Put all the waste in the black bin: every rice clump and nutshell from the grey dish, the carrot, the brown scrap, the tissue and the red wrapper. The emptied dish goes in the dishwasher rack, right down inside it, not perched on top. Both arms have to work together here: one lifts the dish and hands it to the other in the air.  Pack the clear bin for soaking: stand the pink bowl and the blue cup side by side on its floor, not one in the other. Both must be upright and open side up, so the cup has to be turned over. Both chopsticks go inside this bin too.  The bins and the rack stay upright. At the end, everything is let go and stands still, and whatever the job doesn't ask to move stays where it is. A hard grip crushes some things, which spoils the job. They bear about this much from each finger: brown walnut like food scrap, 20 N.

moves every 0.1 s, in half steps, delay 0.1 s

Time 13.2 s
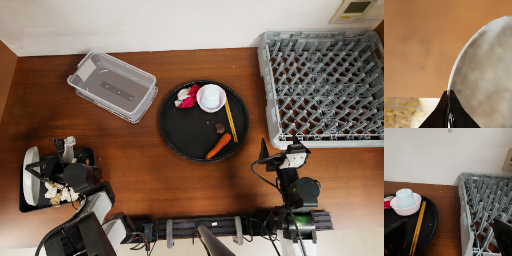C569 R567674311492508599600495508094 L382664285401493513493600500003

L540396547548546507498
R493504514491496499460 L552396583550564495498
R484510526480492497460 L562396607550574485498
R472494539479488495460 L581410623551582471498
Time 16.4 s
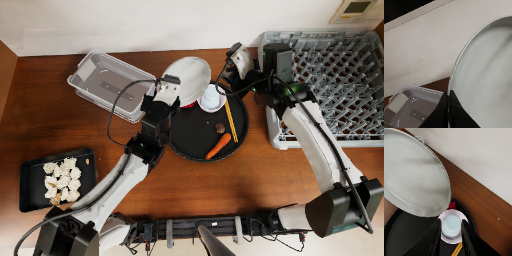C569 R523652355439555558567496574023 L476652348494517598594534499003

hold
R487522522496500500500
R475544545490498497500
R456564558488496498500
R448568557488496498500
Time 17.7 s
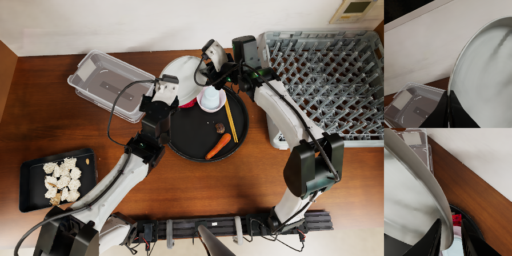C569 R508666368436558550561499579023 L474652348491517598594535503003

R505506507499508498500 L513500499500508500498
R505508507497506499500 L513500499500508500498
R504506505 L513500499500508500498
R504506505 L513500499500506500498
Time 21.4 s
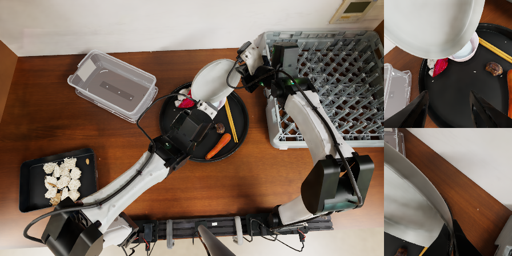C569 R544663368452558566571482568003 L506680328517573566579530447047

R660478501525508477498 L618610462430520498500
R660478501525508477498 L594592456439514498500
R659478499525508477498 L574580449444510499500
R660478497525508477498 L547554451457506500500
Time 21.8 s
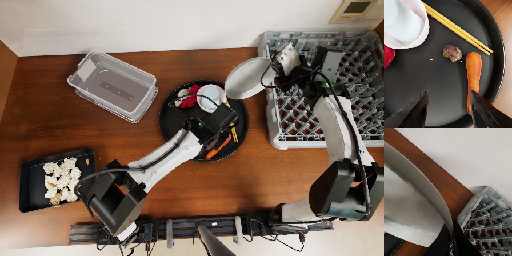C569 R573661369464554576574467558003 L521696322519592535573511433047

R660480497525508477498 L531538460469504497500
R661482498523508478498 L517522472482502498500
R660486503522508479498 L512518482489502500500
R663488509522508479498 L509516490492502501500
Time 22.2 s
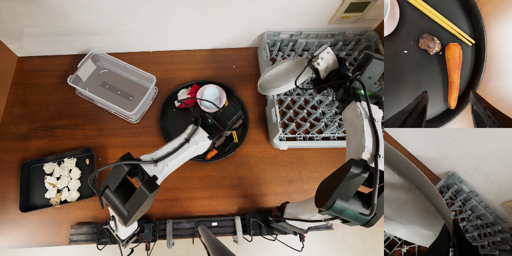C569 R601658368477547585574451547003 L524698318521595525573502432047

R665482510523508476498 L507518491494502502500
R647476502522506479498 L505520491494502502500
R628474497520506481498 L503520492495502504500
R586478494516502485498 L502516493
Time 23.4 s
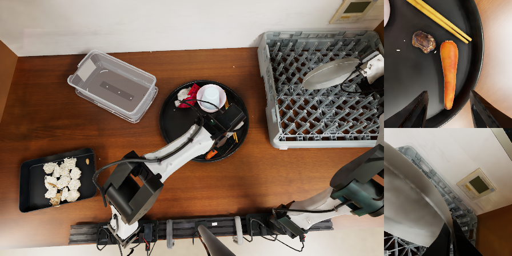C569 R633654367489535593568434533003 L525701317520596522572501431047

R510498503
R505498502
hold
hold
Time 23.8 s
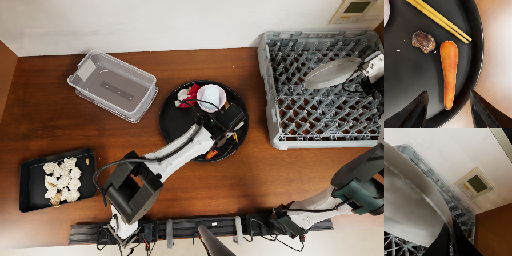C569 R634654367490535593568434532003 L525701317520596522572501431047

hold
R499520496493506503498 L500530500497500503500
R495542493484512504498 L500562500492500507500
R494592491474518506498 L510584509494500507500
R492638486466522507498 L517586515
R489646489473518507498 L520572518502502499500
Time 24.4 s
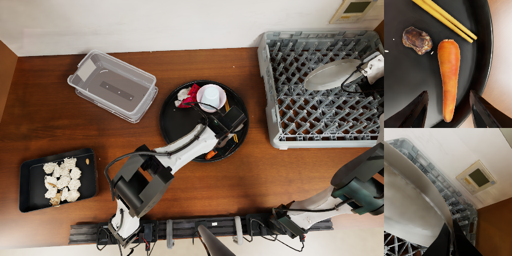C569 R635661366495541591571437532003 L526712318517597519572501431047

R492628497484512502498 L517560517
R496606495490508502498 L514536514503500497500
R491594493490504502498 L511520511505500496500
R489568494494502500498 L508504510505500496500
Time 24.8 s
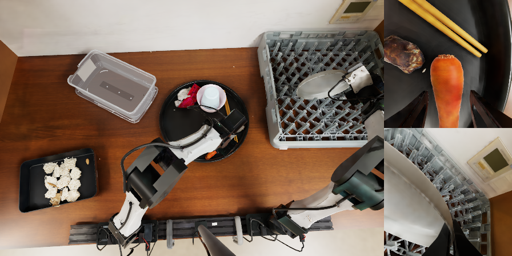C569 R636675367500543590571437530003 L530719321519596521573501431047

R490548497496502500498 L501502504
R488536496 L498504501
R484534493494500502498 L498504501
R484536491493500503498 L498504501
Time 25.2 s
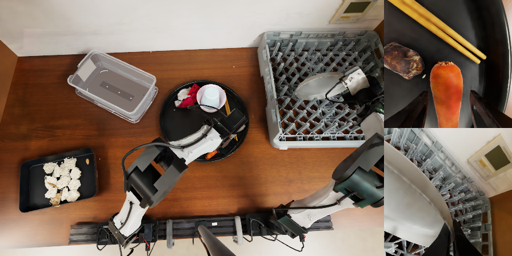C569 R637676368501541591570435529003 L530719321519596521573501431047

R484538491491500504498 L498504501
R484538491491500504498 L498504501
R484538491491500504498 L496506500
R484530493493500503498 L495506498
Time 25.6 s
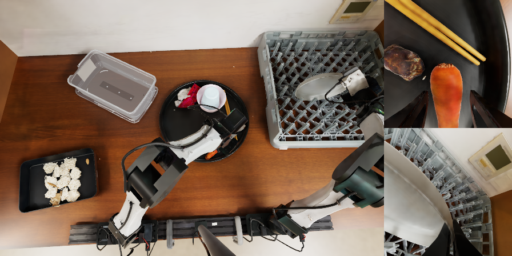C569 R636679367501543590571436530003 L531719322520595522573501431047

R490518497 L494506496
R495508498 L494506496
L494506496
L494506496
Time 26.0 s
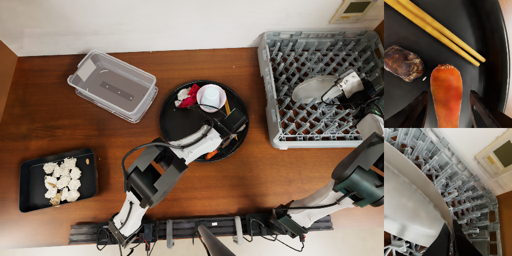C569 R635681367501545589571437531003 L530719322520595522573501431047

L495504498
hold
hold
hold
R500498500500500500530 L498500501500502500460
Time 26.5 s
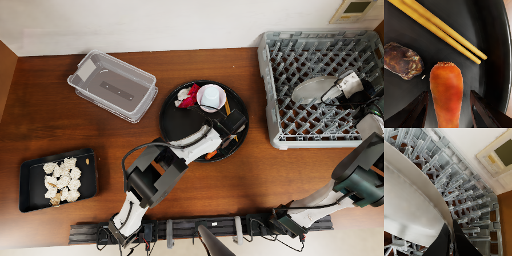C569 R634681366501545589571437531003 L530720321520596522573501431047

R500496500500500500530 L500500500500502500460
R500496500500500500518 L500500500500500500472
L500500500500500500471
L500500500500500500471
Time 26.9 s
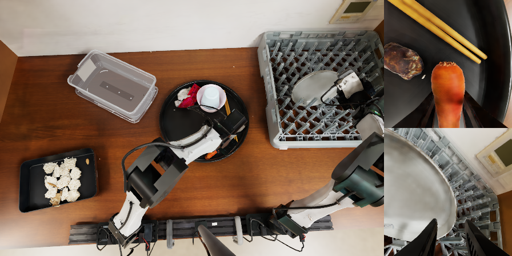C569 R634681366501545589571437531032 L530720321519596522572501431029

R500496500
R497474486503500497500 L517458517506500493490
R493452471505500496500 L535416533512500487490
R493432449507500495500 L521384522509500490490
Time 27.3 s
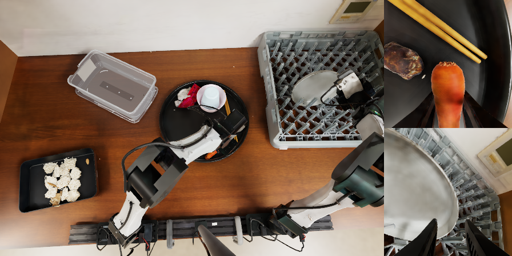C569 R633681365500546589572439532032 L530719321519596521572501431029

R498414436510500492500 L511360511507500491490
R507424431509500494500 L458368482504500494490
R511444429503498497500 L423376468504500494490
R508472445500498500500 L379404462504500494490
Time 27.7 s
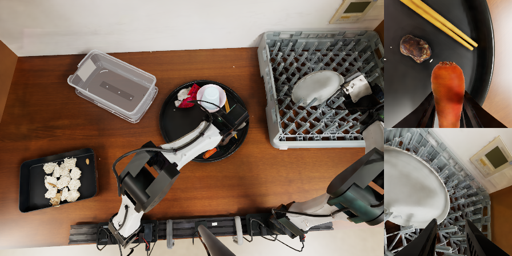C569 R633671355502545589572437530032 L524705318517597519572502430029

R505486459500496500500 L353440461501498497490
R501490476 L347464466501498497490
R500490483 L350470469504498494490
R498486490506498498500 L354470474506494493490
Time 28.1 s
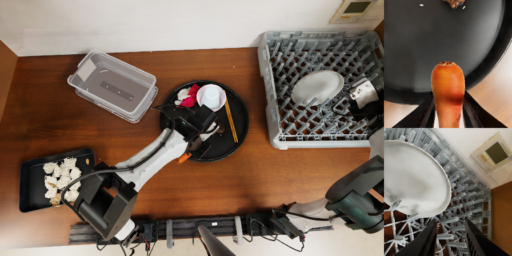C569 R634671351501547588572438532032 L496701311513598518575502434029

R500486489 L357470477508490493490
R501484491 L358472479508484493490
R503480490506498498500 L355476476506478493490
R502482493 L352480475504472494490
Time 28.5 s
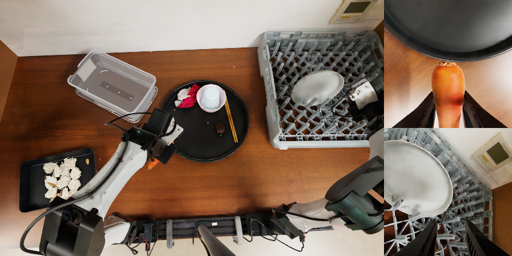C569 R634670351500546589572438532032 L469699307512597521583502445029

R500490496 L353482477504466494490
L351484477505462496490
L349486476505458496490
L344486476504456494490
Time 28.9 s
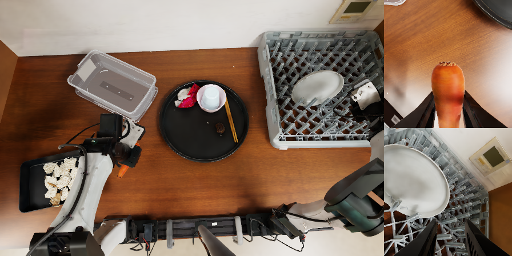C569 R634669350500545589571437532032 L441699303506597523595501470029

L342488477504456494490
L338486478505460496490
L331482487507462497490
L321472494513468501490
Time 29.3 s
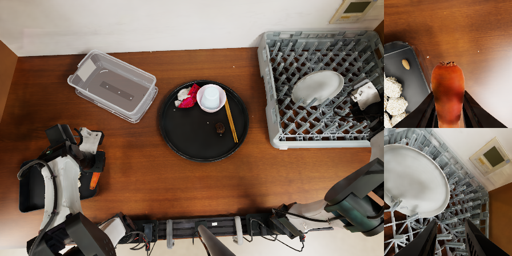C569 R634669350500545589571437532032 L412701296502598520600498501029

L315470494514472503490
L315474490515480505490
L317478484516486507490
L338492478515492505490
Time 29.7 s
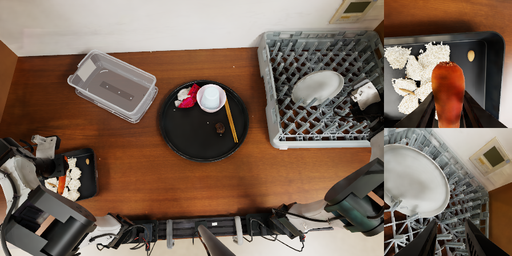C569 R634669350500545589571437532032 L382701291498597522598497520029

L355504476512496504490
L400532475511500500490
L436552474509502496490
L463560489508504499490
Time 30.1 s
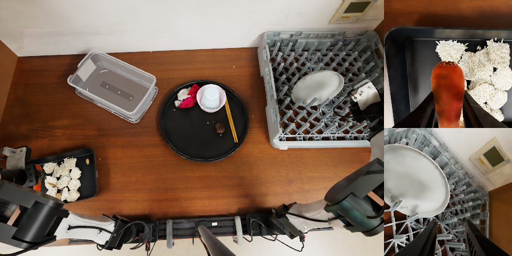C569 R634669350500545589571437532032 L364709284499597523597495525029

L473560502510504504490
L479538513511504506490
L485522510510502504490
L485502510509500505490
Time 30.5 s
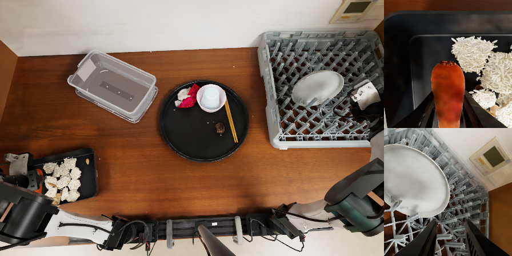C569 R634669350500545589571437532032 L359718284495597526597499522029

L492496507508500503490
L500494504506500500490
L500494504506500500490
L500492504506498500490
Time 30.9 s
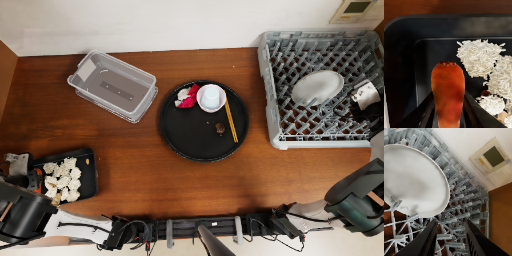C569 R634669350500545589571437532032 L358719285494596526598500522029

L500492504506498500490
L498492505
L497492503
L497492503
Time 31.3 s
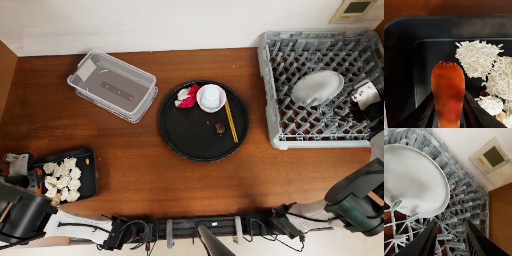C569 R634669350500545589571437532032 L358719285495596528598499522029

L496494501
L496494501
L498494501
L498494501
L498494501
L498494501
L498494501
L498496501
L498496501
L498496501
L497496499
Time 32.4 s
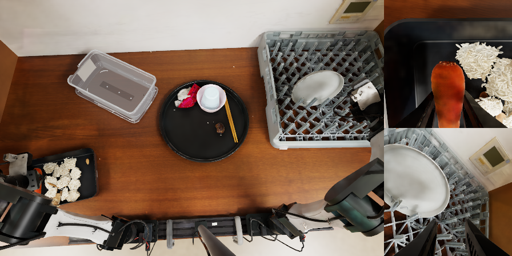C569 R634669350500545589571437532032 L358718285494596529597499523029

L498496501
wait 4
L500498500500500500514
L499498498500500500514
L500500500500500500512
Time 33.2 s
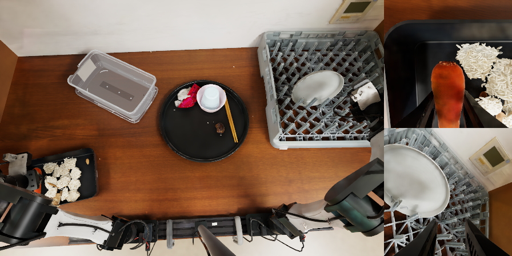C569 R634669350500545589571437532032 L358718285494595529597500523041

hold
hold
hold
L486464501502500506500
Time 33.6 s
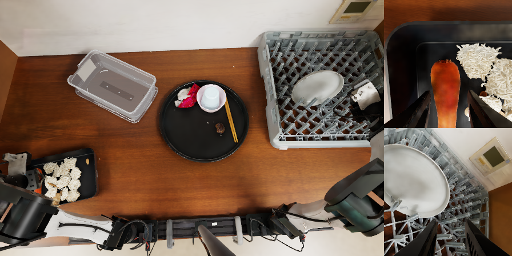C569 R634669350500545589571437532032 L358717285494595529597500523042

L472424505505500513500
L485398500504502511500
L502388495503502507500
L558414499500508500500
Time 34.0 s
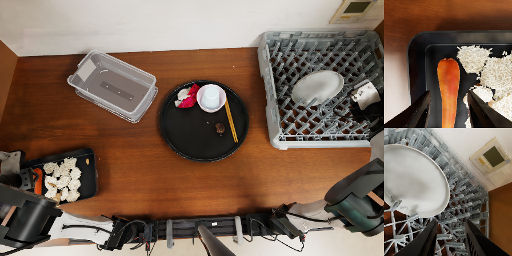C569 R634669350500545589571437532032 L359705285492595529597501523042

L597442507499512496500
L636472523498522494500
L662498539495530493500
L663510547495536493519
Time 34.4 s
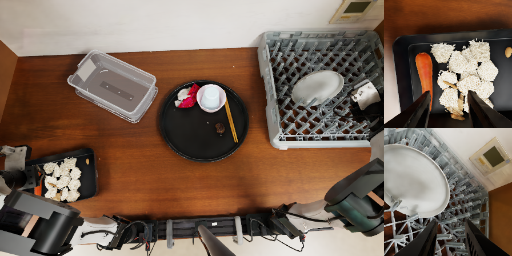C569 R634669350500545589571437532032 L377696288495595530599502512042

L658512547494538496519
L655514548494542496509
L655516548492546497500
L655516548492552497500
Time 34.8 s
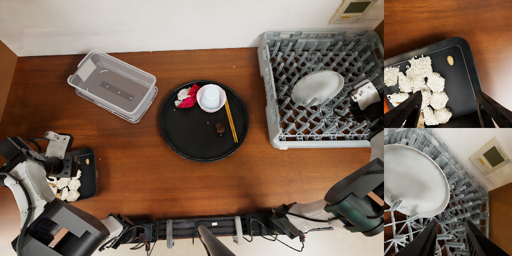C569 R634669350500545589571437532032 L404696298504595530599501485060

L655516548490556497500
L657516547491560499500
L659518549489562500500
L662520550490560502500
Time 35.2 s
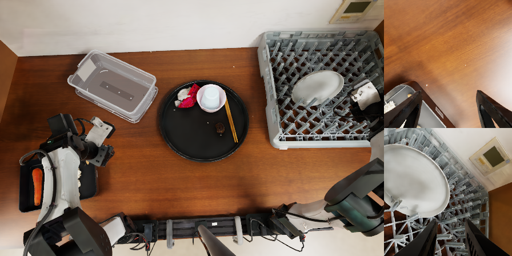C569 R634669350500545589571437532032 L432696308515595526586500449060

L660518557491560504500
L659512570495556504500
L660506578500552504500
L666508576501546504500
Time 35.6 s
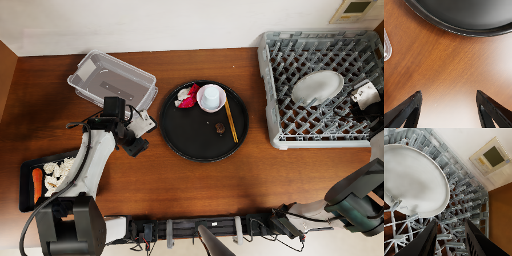C569 R634669350500545589571437532032 L462698317523596516562499421060

L670508575501542504500
L671510574501536504500
L673512573504532505500
L671516561502528506500
